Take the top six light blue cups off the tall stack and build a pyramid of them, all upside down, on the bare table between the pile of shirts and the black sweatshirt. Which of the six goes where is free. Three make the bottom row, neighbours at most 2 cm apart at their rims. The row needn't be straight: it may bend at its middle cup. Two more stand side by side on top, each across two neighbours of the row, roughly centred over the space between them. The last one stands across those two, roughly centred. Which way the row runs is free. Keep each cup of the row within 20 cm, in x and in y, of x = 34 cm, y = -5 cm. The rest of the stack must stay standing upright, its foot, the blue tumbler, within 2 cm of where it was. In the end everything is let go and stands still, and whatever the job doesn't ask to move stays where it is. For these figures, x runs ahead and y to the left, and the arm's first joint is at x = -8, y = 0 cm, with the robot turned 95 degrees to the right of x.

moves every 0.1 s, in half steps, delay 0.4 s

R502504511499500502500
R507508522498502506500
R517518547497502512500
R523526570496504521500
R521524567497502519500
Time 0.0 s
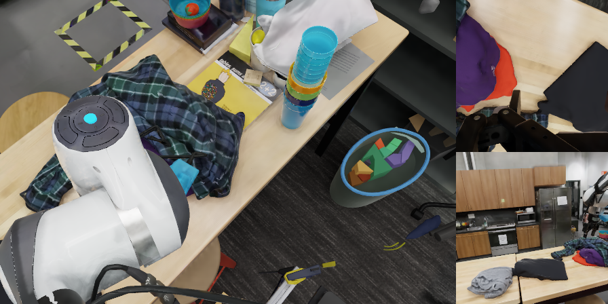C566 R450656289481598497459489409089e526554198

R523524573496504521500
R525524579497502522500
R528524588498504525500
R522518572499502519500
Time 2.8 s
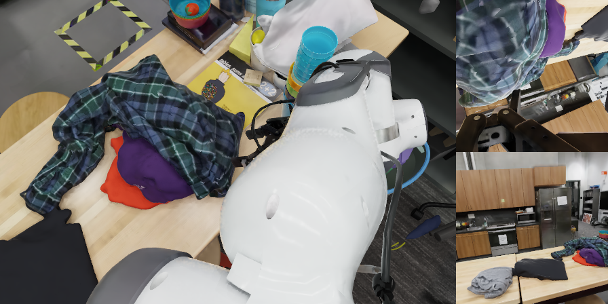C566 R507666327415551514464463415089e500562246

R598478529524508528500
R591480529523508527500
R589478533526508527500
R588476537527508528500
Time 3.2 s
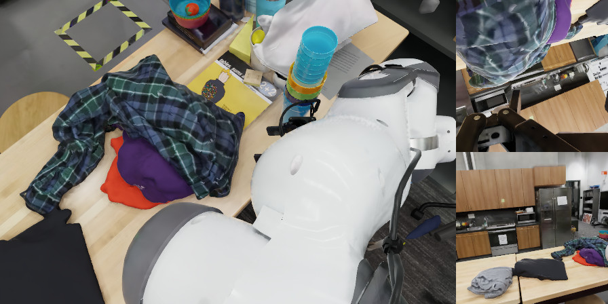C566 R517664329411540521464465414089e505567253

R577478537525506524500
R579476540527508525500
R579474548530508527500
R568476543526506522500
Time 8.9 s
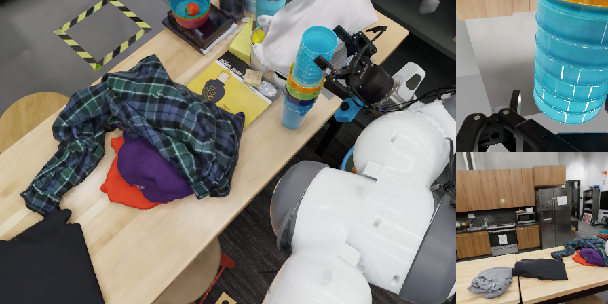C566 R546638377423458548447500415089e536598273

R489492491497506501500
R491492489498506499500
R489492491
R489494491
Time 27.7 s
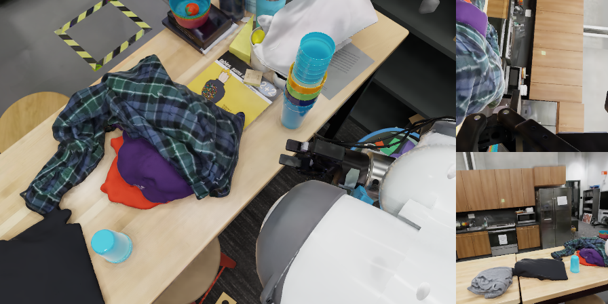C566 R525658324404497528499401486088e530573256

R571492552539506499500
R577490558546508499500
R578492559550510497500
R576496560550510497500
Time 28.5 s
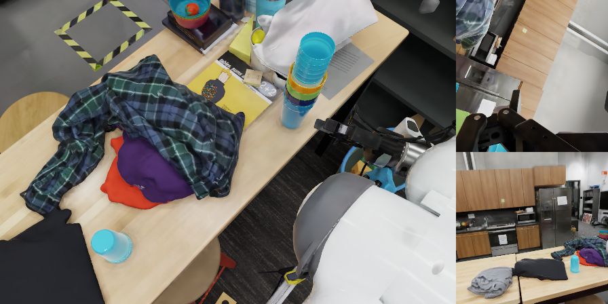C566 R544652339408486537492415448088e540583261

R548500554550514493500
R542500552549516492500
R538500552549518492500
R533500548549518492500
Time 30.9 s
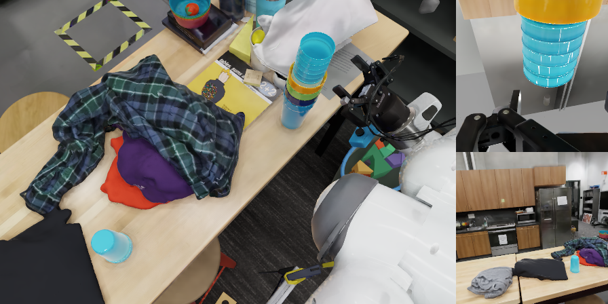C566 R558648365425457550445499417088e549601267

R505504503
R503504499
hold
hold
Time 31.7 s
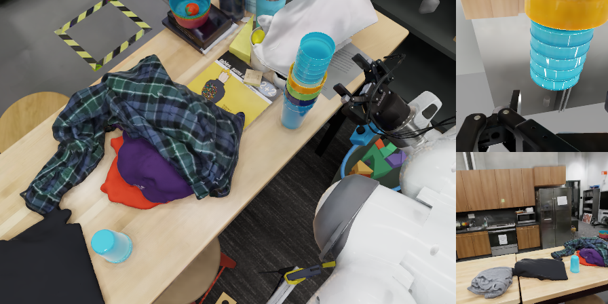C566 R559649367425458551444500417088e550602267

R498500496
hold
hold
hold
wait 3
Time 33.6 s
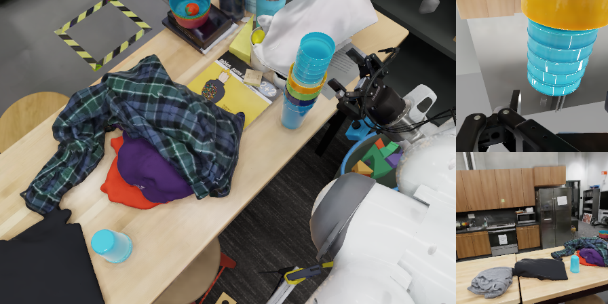C566 R553646370423458548446502416088e548601267

R480486520497506505500
R483488518497508505500
R485488519497508505500
R485488519497508505500
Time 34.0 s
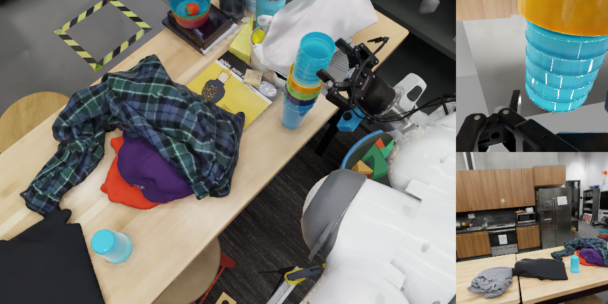C566 R548644373422459547447502415088e545599268

R483488518497508505500
R487490516497506505500
R491492513495506504500
R495496511495508504500
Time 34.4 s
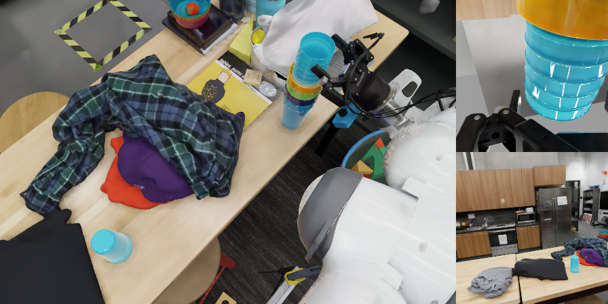C566 R546642375422458547447502415088e544598268

R499496509497508505500
R497496508497508505500
R497498508497506505500
R498498506498506503500
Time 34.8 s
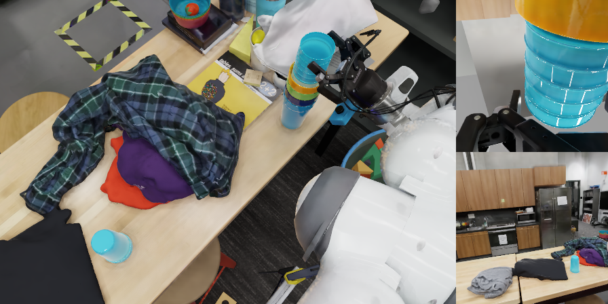C566 R544642376422459547447502415088e543597268

R498498503
hold
hold
hold
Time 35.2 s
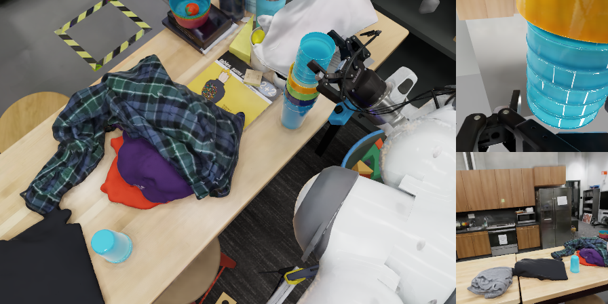C566 R544641377424458549445500416088e543596268

hold
hold
hold
hold
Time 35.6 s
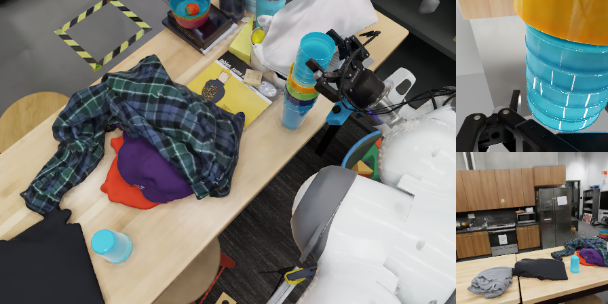C566 R544641377425457551444500417088e542595268

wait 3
R499502502500498500460
R499502502500498500460
R500502500500498500460
R500502500500498500460
R502502501500498500460
R502502501500498500460
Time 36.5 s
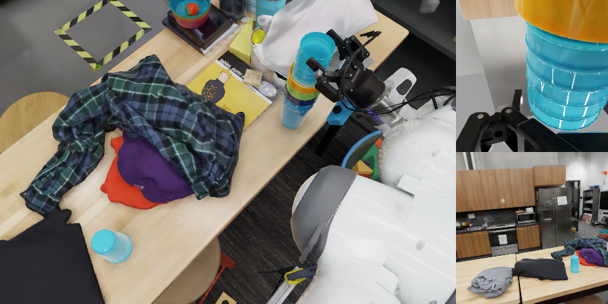C566 R544641377425458551444500417075e542595268

R502502501500498500460
hold
hold
hold
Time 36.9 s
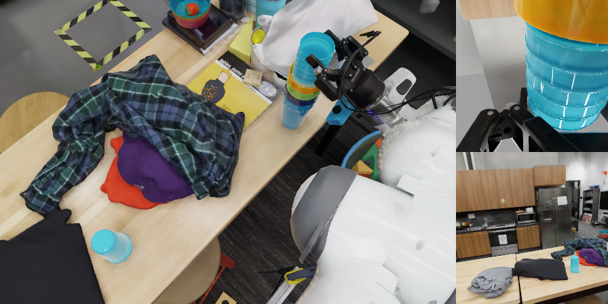C566 R544641377425458551444500417074e542595268

hold
R500496500
R500490500
R499468497
R499446497
R499408497
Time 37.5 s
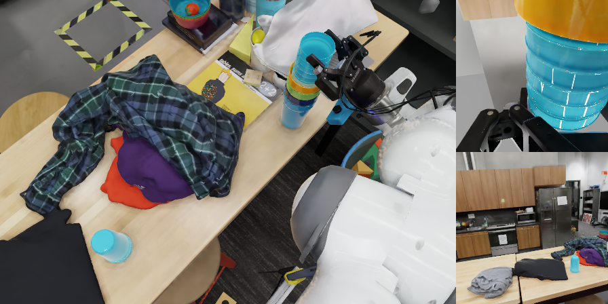C566 R544641377425458550445499417074e542595268

R499378494
R499352494
R497342493
R492360487489502502490
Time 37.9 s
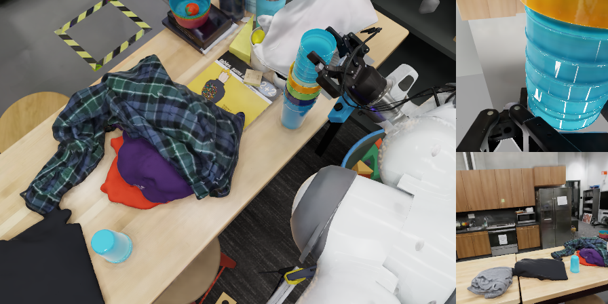C566 R544635378424458549446500416074e541592267

R487382479482498505490
R476422467470492509490
R468454457462486511490
R459482449456482512490
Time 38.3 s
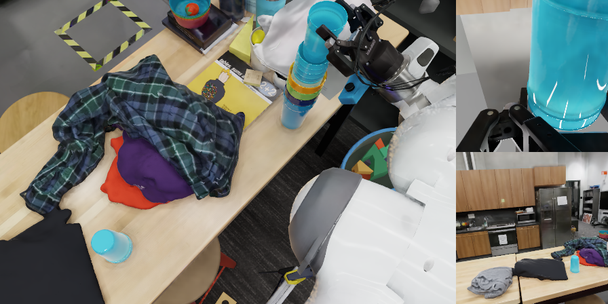C566 R544616378422458546448501414074e539585263

R454496446453480509490
R449504442450478510490
R446506437450478510490
R442508435450480510490
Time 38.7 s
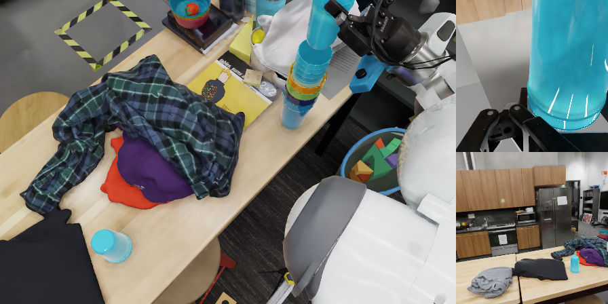C566 R541605374419462545458484411074e536577257

R438510430450480510490
R436514426448480509490
R433518424450480507490
R431522423448480506490
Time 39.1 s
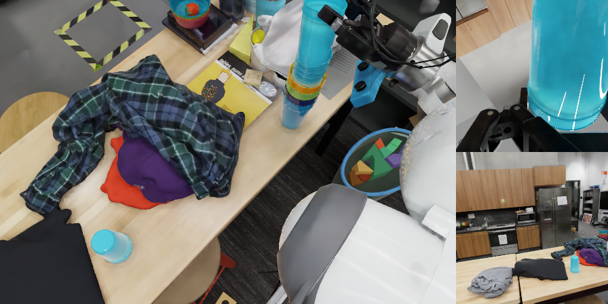C566 R536606368415468542470463412074e534573254

R429526422448482506490
R425532421446482505490
R423536420446484505490
R422540419447486503490
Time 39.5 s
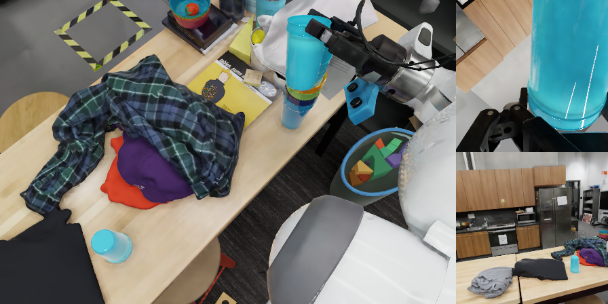C566 R528610359411475537484439422074e530568249

R420542418447486503490
R438528435461492501490
R438530435463492502490
R436534431460492500490
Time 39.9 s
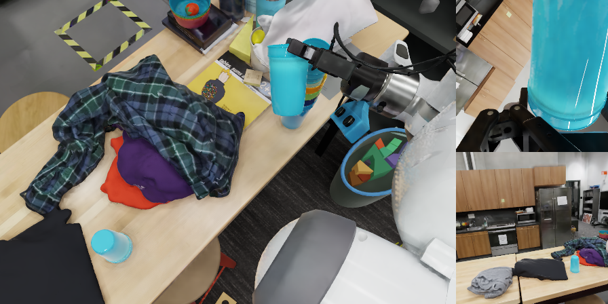C566 R519617350407482533494420440074e527565245

R444530439467494499490
R439534436464492500490
R436540431460492500490
R441536437465494498490
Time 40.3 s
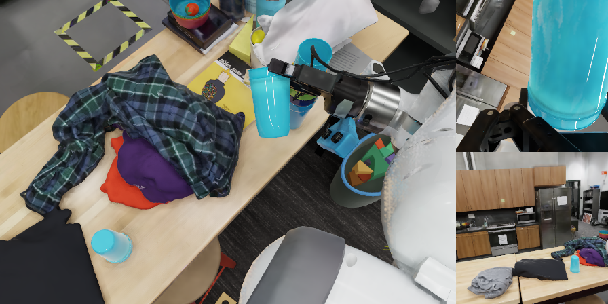C566 R511622343405487530498410456074e524562242

R437538432463494497490
R432542429461492498490
R439536433463494497490
R436542431463494497490
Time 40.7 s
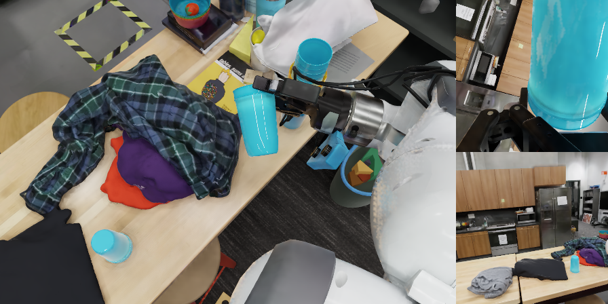C566 R505628338404491527501404471074e522561240

R432546429462494496490
R437542432464494496490
R434546430463494495490
R432548429460494495490
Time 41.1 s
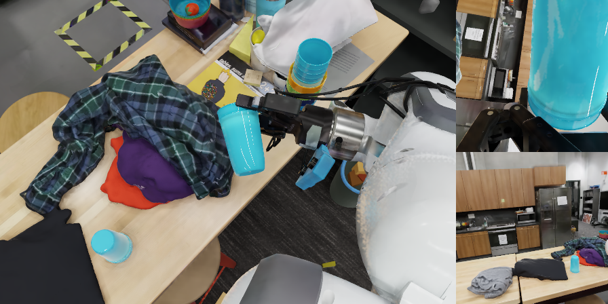C566 R498634332403496524501401488074e520559238

R437544432464494496490
R434548430463494495490
R433552427461494493490
R437548432464494493490
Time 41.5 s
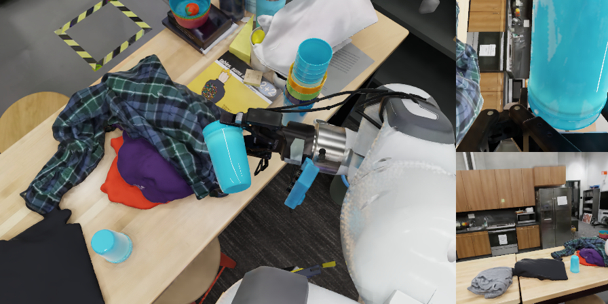C566 R491642325402501521501400507074e518558237

R434550430462496492490
R433554427459496492490
R438548430464496493490
R438552427462496492490
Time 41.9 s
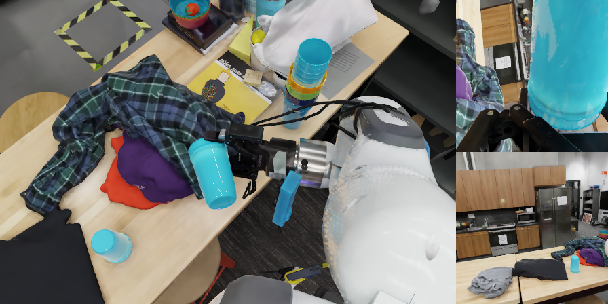C566 R484651319402505517499403525074e516558236

R438556427461496491490
R443552434463496490490
R442556432461496491490
R442560432459498490490
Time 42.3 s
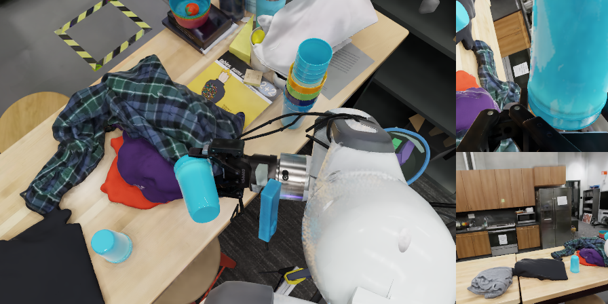C566 R476660312402511514496411544074e514558237

R446556437463498490490
R446560437462500492490
R444566439458502491490
R449560447464502493490
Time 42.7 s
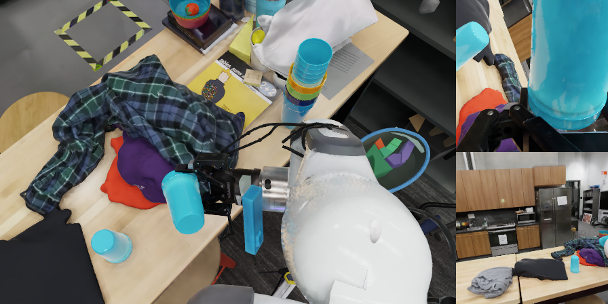C566 R470668307402517510492419559074e512558237

R447566446461504491490
R447572446459504490490
R456560451463504490490
R454566450461504491490
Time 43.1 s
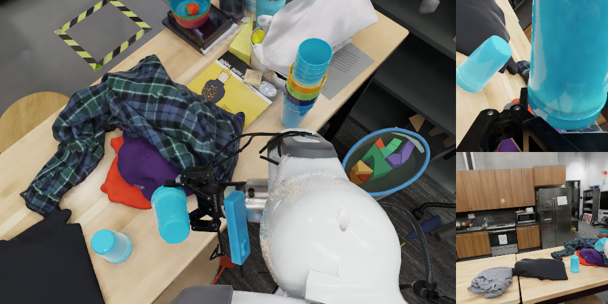C566 R463677301403522506489432572074e510559239

R452570449457506488490
R461558455463506490490
R458566451462506489490
R458572451456508487490
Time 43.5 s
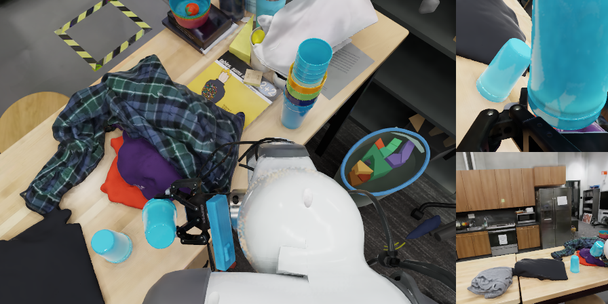C566 R457687296404528502487449585074e508561244

R467556459466506490490
R466562458463508487490
R465568462457510486490
R467574466457510486490
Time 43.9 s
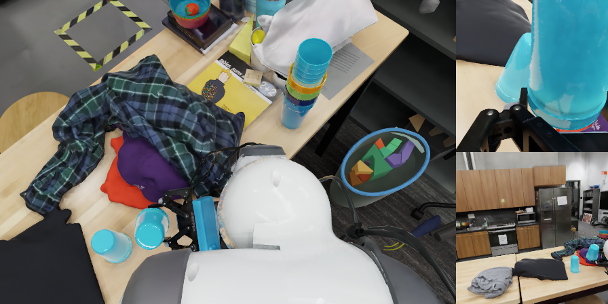C566 R452697292406533499488466593074e505564249

R468574469461510486490
R474562473469508489490
R482554476477506492490
R487544479483504493490
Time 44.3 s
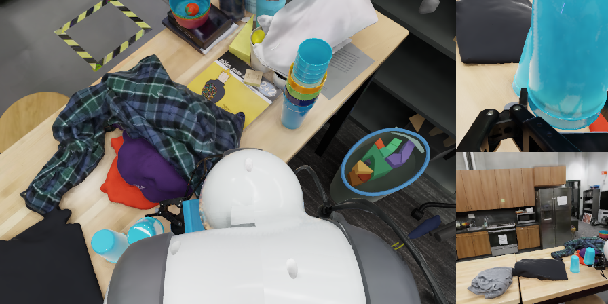C566 R449705289407537497490483598074e503567254

R491538482487502494490
R489532483489502495490
R489526483493500496490
R491524482495500497490
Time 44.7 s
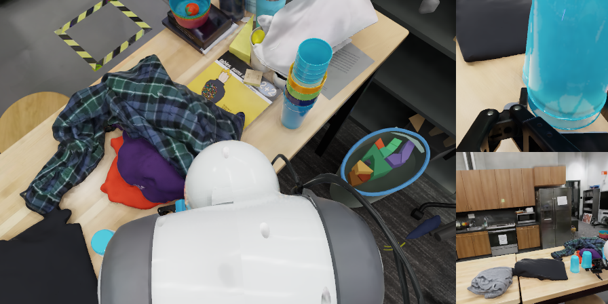C566 R446713288409541496493496600074e500571259

R491522482
R491518482
R492516480
R492514480
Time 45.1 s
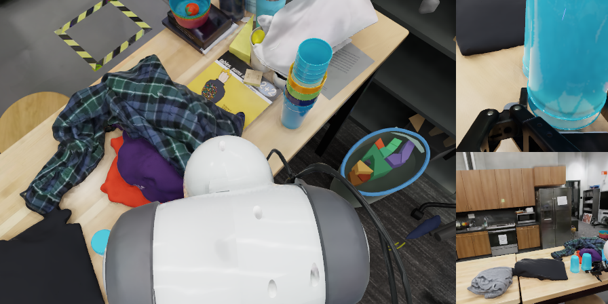C566 R446717288409541495494499600074e500574262

R490512479
R490510479
R490506479
R492504480
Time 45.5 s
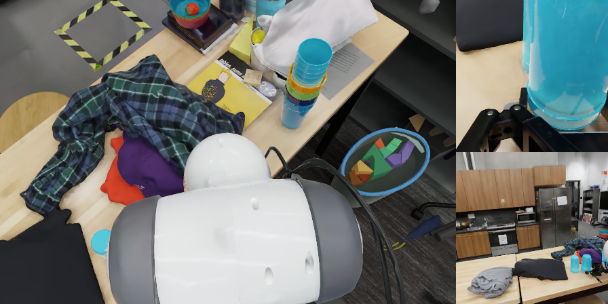C566 R446720288409541495495500600074e499576264

R492502480
R492502480
R493500481
R496500481
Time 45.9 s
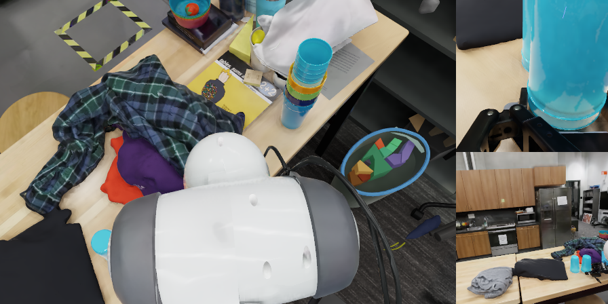C566 R446721288409541495495501600074e499577265

R500498486
R504496491
R504494498
R502494501
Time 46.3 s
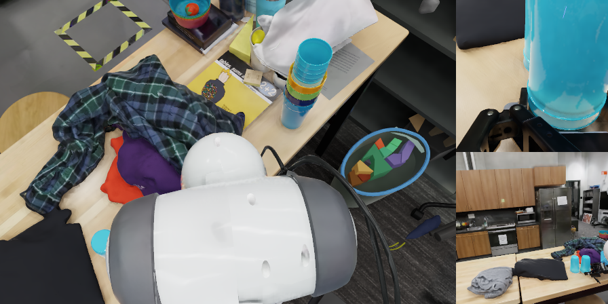C566 R445721286410542494494501600074e499577265

R502492504
R502492504
R502492504
R502494501
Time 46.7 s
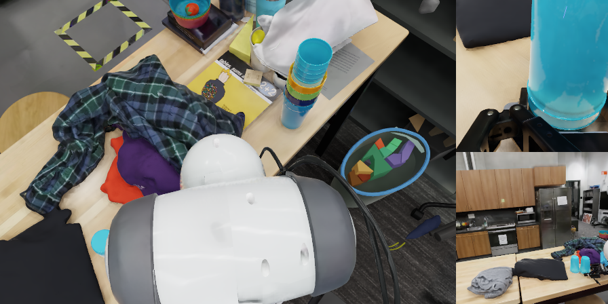C566 R445722285410542494494500600074e499577265

R503496499
hold
hold
hold
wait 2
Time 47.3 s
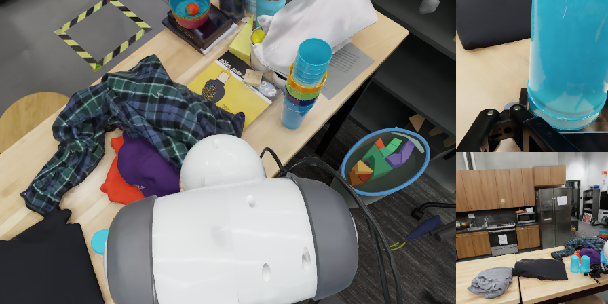C566 R445721286410542494494500600074e499576264

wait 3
R500500500500500500515
R500500500500500500515
R500500500500500500515
R500500500500500500509
hold
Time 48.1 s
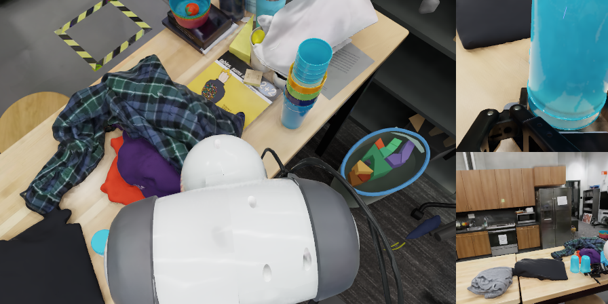C566 R445721286410543495494500600074e499576264

hold
hold
hold
hold
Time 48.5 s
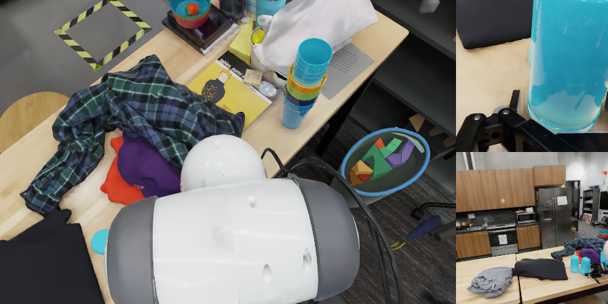C566 R445721286410543495494500600088e499576264

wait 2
R507496500
R516490501
R537474503
R554458502503498502500
R565436503510494507500
R570418503518492509500
R565410503529490514500
R558406503539488517500
R555408503547486517500
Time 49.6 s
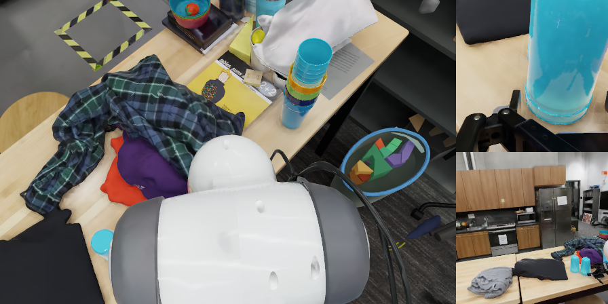C566 R453717287410543495494497600088e502573260

R556410506551484517500
R563414510553484518500
R568416517555486518500
R575422521555488518500
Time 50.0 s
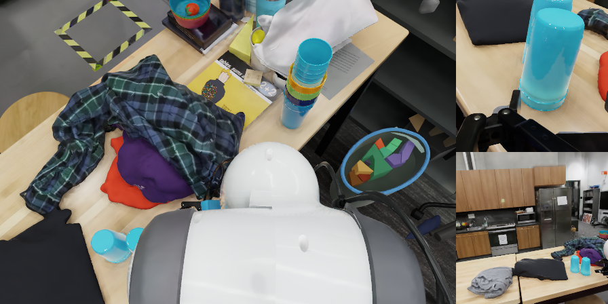C566 R463705290407537499490479597088e508567254

R580426527557490516500
R585430535555490515500
R587434539556490513500
R586440540553490511500
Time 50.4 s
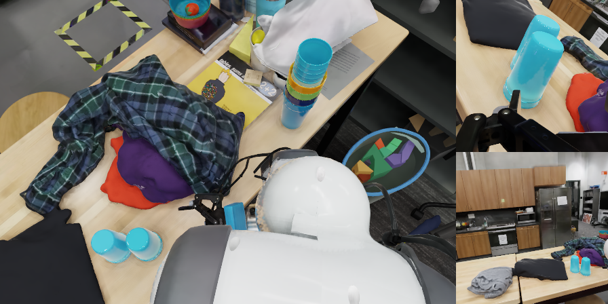C566 R472694292405531503489456589088e512564249

R584446539551490510500
R568460531541492508500
R567466533541492508500
R569470534542492509500
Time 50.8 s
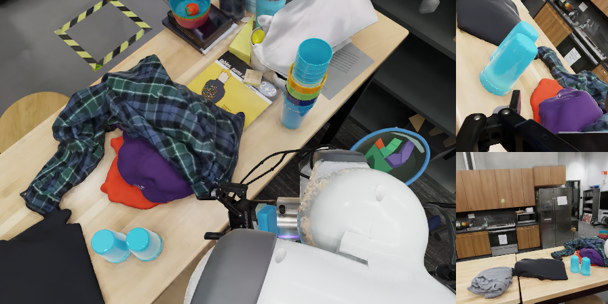C566 R484684298403523509491433574088e517562245

R562478529536492507500
R572482533539492507500
R577482537541494508500
R567488533536494507500
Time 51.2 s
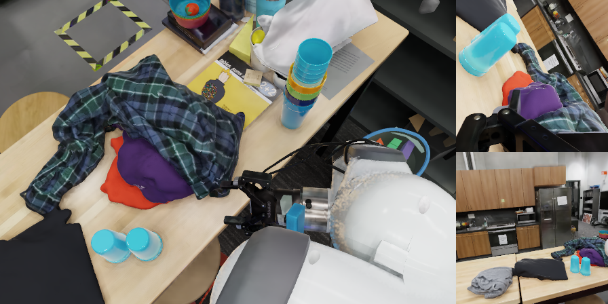C566 R495675304402517514494418556088e522563245

R572488536537494505500
R576488541542494506500
R565490536536494504500
R572490540538496504500
